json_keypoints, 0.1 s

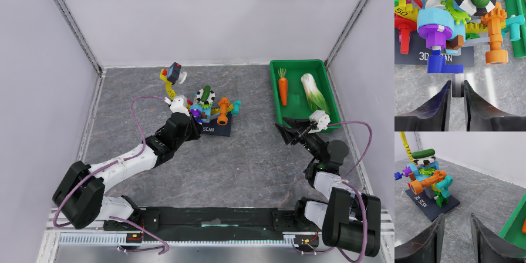R 295 -234 202, 75 64 15, 65 -76 0, 33. L 312 58 146, 80 -38 -47, -13 -87 47, 15. Camera -149 24 948, 48 4 -88, 1 -100 -4
{"right": {"points": [204.2, -311.2, 184.1, 277.5, -214.3, 201.8, 311.7, -254.4, 201.7]}, "left": {"points": [216.5, 103.5, 202.2, 310.0, 43.2, 154.1, 314.7, 73.7, 137.5]}}

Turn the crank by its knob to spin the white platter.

{"right": {"points": [204.2, -311.2, 184.1, 277.6, -214.3, 201.9, 311.6, -254.3, 201.9]}, "left": {"points": [213.0, 94.7, 191.4, 308.0, 40.7, 140.7, 310.5, 58.0, 130.9]}}
